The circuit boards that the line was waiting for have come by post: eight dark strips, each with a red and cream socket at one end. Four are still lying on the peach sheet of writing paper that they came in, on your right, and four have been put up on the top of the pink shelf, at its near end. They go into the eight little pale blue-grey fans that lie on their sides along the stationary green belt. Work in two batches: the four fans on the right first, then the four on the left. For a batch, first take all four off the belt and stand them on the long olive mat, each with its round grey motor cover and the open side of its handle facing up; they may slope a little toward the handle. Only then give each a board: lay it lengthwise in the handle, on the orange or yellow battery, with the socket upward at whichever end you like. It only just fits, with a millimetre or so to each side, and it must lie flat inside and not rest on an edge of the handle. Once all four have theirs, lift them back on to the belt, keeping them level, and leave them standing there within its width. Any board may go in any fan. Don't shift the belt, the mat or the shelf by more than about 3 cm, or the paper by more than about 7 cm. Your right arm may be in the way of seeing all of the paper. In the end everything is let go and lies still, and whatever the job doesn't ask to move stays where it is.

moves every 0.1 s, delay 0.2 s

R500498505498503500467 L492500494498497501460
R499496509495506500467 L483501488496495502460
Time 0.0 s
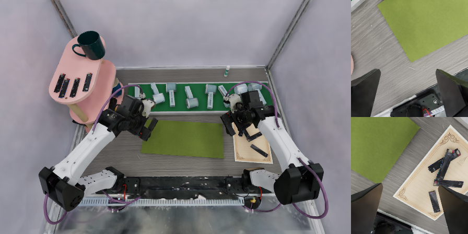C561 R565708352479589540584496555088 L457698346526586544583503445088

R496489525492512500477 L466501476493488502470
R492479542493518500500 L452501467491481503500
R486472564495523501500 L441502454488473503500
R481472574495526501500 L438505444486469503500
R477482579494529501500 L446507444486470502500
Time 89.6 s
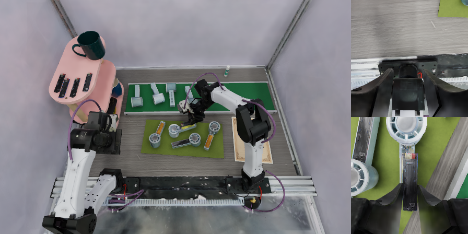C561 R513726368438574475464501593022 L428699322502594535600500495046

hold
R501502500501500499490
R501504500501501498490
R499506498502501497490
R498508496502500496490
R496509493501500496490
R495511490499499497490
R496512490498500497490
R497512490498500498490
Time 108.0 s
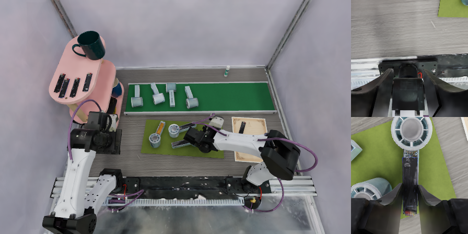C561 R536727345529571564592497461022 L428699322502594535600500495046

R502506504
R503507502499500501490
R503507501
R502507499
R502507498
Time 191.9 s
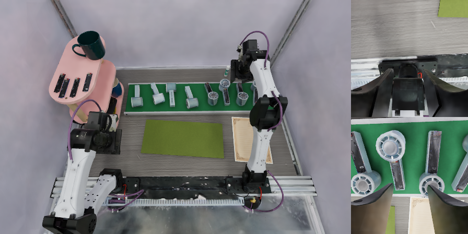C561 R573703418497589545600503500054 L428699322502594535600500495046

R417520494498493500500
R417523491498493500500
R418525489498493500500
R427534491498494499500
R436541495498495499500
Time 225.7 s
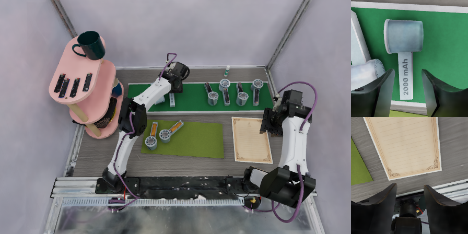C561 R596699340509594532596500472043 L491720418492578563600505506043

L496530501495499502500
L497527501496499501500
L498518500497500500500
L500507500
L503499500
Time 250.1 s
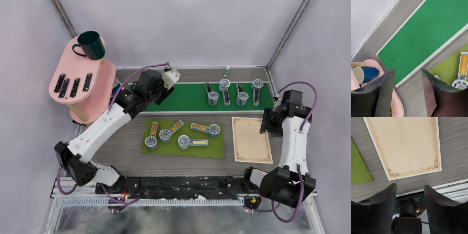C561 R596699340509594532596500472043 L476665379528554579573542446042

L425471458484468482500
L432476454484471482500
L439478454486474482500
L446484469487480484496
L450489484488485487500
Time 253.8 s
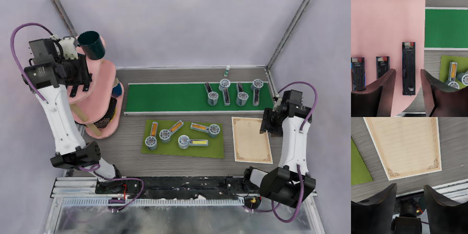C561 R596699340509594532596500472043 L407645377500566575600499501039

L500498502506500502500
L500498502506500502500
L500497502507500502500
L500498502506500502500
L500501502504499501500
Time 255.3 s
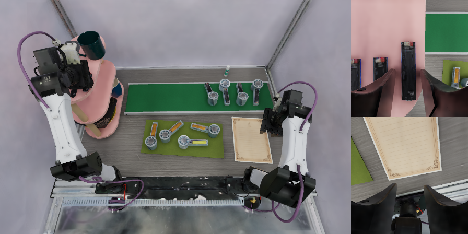C561 R596699340509594532596500472043 L407648377499561579600501501039

L500506499497499499500
L500506498497500499500
L500506498497500500470
L500506498497500500470
L500505498497500500479
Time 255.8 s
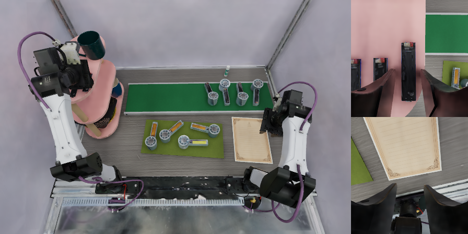C561 R596699340509594532596500472043 L407648378499560580600500501034

L499505498497500500488
L499505498497500500488
L500505498497500500488
L500505498497500500490
L500505497496500500490
L500502496495500500490
L500500496495500499490
L499496495495499499490
L499492495496499500490
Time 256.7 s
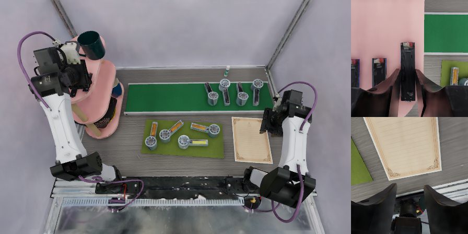C561 R596699340509594532596500472043 L408648378500561579600499501021

L503485492497497501490
L505479489499495502490
L517474481502493503490
L529470475505492503490
L544470473510494503490
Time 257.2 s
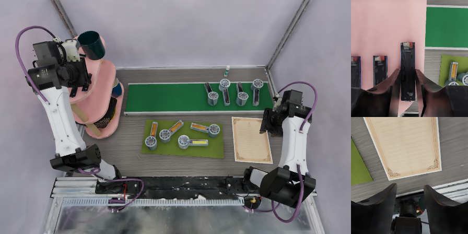C561 R596699340509594532596500472043 L408647376498568574600499503022

L553469469514496501490
L554478479516497499490
L550488494518498497490
L543506521517498496490
L542518543517498495490
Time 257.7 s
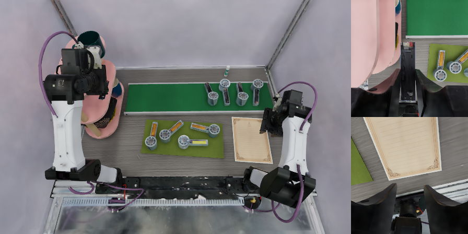C561 R596699340509594532596500472043 L429647365499569572600502499022

L540526553518498494490
L541528555519498493490
L541531548520499492490
L542531543521499492490
L541534534521500491490
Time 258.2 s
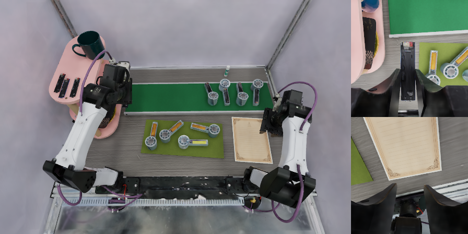C561 R596699340509594532596500472043 L445672371501572569600505494022

L541534528521500490490
L537535519521500490490
L535534513520500489490
L530529507519500490490
L526523505519500489490
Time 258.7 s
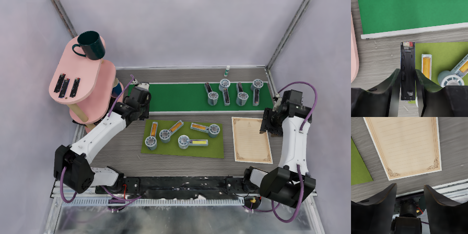C561 R596699340509594532596500472043 L456701373503573568599506490022

L522511508518499489490
L520504510517499489490
L519492517516498489490
L518488520516498490490
L516487520514498491490
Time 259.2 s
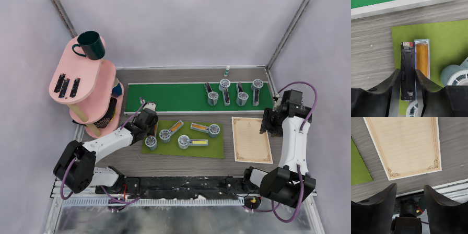C561 R596699340509594532596500472043 L460726363505573568599507485022

L515488518512498492490
L514486516511498492490
L513485515510498493490
L512485514509499493490
L511485513508499493490
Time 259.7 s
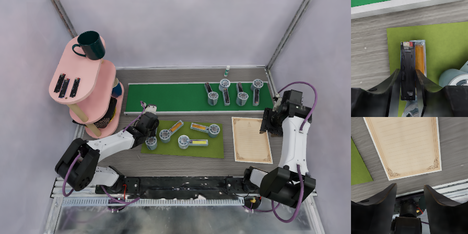C561 R596699340509594532596500472043 L462729364506569572599506486022

L511485512508499493490
L511485512507499494490
L511485512507499494490
L511485511507499494490
L510485511507499494490
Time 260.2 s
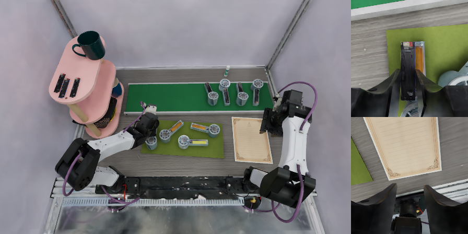C561 R596699340509594532596500472043 L462729365506568573599505487022

L508486511506499495490
L506488509505500496490
L504490507504500498490
L502492505503500499490
L501493504
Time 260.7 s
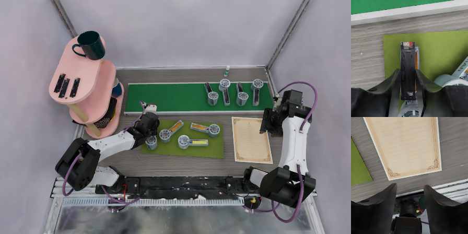C561 R596699340509594532596500472043 L464728366508566575599502487022

L501494503
L501494503
L500495502
L500497501
hold
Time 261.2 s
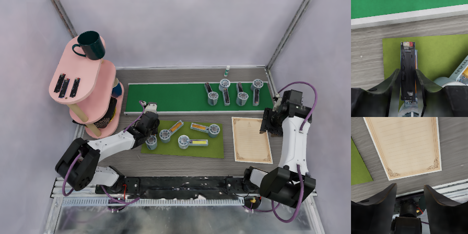C561 R596699340509594532596500472043 L465726367509564577599501488022

L499501499
L499502499
L499502499
L499502499
L499502499
L499502499
L499502499
L499502499
L499504498498499500490
L499506497497498500490
L500509496496497500490
L502510496496496500490
L502511495496496500490
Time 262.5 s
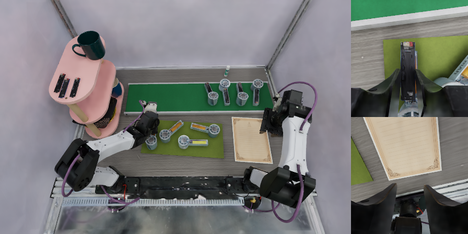C561 R596699340509594532596500472043 L465725367509564577599501488022

L502509494497497500490
L501507494498497499490
L500506493498497499490
L499507492498498499490
L498507491498498500490
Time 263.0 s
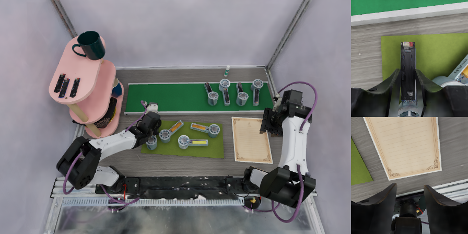C561 R596699340509594532596500472043 L466727366507565576599502489022

L498507491
L497508491
L496508492
L495508493
L495508493
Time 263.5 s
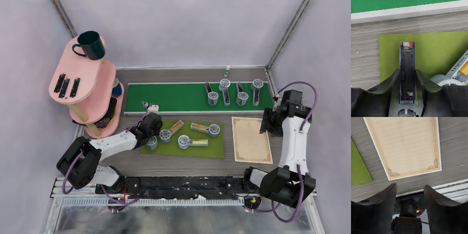C561 R596699340509594532596500472043 L467727365507565575599502489022

L495508492
L496507493
L498504496
L499501498
hold
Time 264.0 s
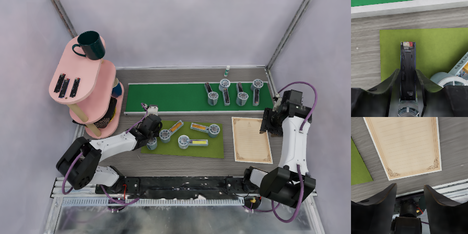C561 R596699340509594532596500472043 L466729364506566575600501491022

hold
L500501499500501500490
L500501499499502500490
hold
hold
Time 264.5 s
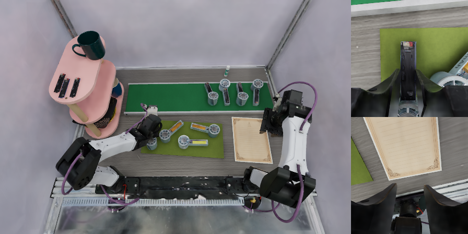C561 R596699340509594532596500472043 L465729363506566575600501491022

hold
L502500499
L502500499
L502500499
hold
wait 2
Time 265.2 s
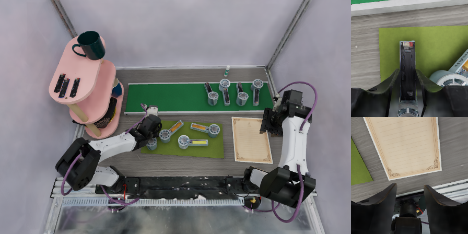C561 R596699340509594532596500472043 L466729363507567574599501490022

hold
L499500500
L498499500
L499498500
L499497500
L498498501
L498498501
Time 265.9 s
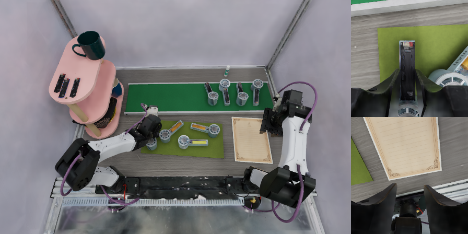C561 R596699340509594532596500472043 L466728363508567574599500489022

L498499501
L499499501
L498499501
L498499501
L499499501
L499499501
L500499501
L500499501
L500498501
hold
L500499502
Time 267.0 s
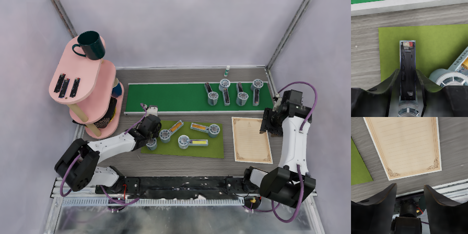C561 R596699340509594532596500472043 L466728363508567574599501489022

L500499502
L500499502
hold
hold
L501499501
L501499501
L501499502
L501499501
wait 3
L501499501
L501499501501500500514
L501499501501500500512
L501499501501500500510
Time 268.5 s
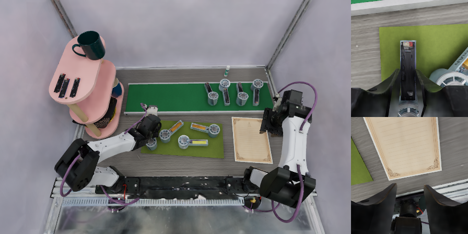C561 R596699340509594532596500471043 L465728363507567574599501489022

hold
hold
hold
hold
hold
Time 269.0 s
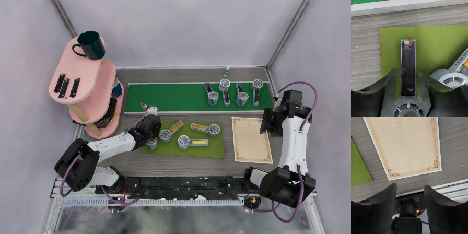C561 R596699340509594532596500471043 L465728363507567574599501489033

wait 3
L498500498
L497498497499499501500
L495493493498499502500
L494488489497499503500
L493476488496500503500
L493467487495500503500
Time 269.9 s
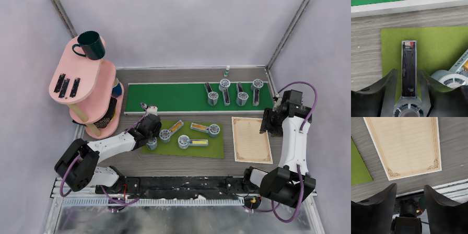C561 R596699340509594532596500471043 L465728363507567574599501490033

L491456491494500502500
L489450494493500503500
L483444500492499503500
L478441504491499503500
L470440502491499503500
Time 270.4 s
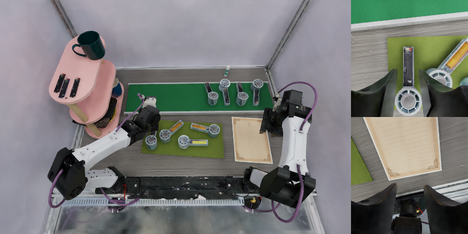C561 R596699340509594532596500471043 L466708365507565576600501490033

L468441498490501504500
L465446490489502504500
L463448486488502504500
L461450477489502504500
L460451471489502503500
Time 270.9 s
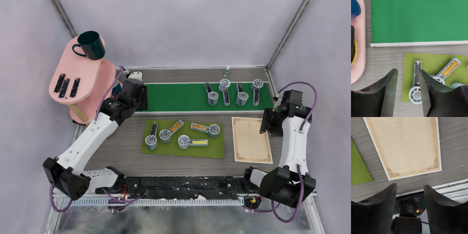C561 R596699340509594532596500471043 L455675372503562578600499497033

L463455465489504502500
L465458464489506501500
L465469473489508500500
L465478481489510500500
L457492496490511499500
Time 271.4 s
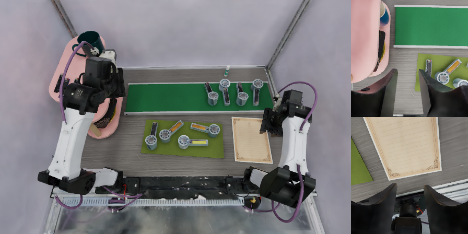C561 R596699340509594532596500471043 L438647368499560580600499502033

L453499508491512498500
L444504512494510498500
L440502512497509498500
L449503505500508498500
L459500500503507499500
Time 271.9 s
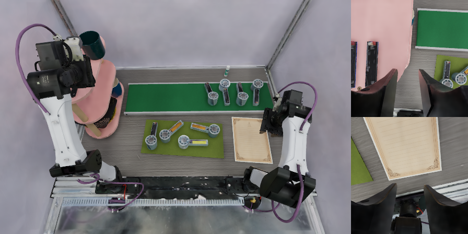C561 R596699340509594532596500471043 L411639371494563577600501507033

L481504497503508498500
L493505498503508498500
L503510502502508497500
L508512501502507497500
L510510500503506497500
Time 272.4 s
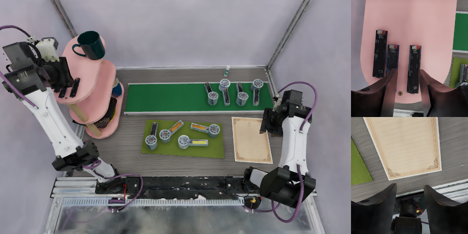C561 R596699340509594532596500471043 L393641371492563577600503508033

L510508498503505497500
L509504499503505497500
L508504500503505497500
L508502501502504497500
L508502500502504497500
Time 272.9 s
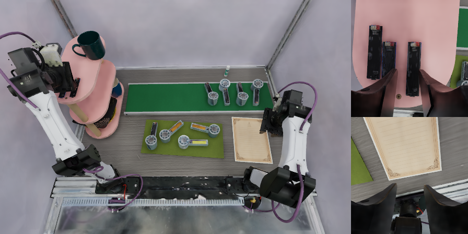C561 R596699340509594532596500471043 L394645371494564577600502506033

L508499500502504497500
L508499500502504497500
L508500499502504497500
L509500499502504497500
L508500499502504497500
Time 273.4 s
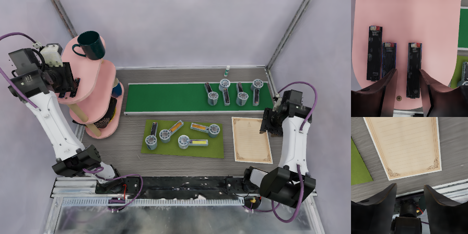C561 R596699340509594532596500471043 L394646371494564577600502506033

L506499499501503498500
L503499500
hold
hold
hold
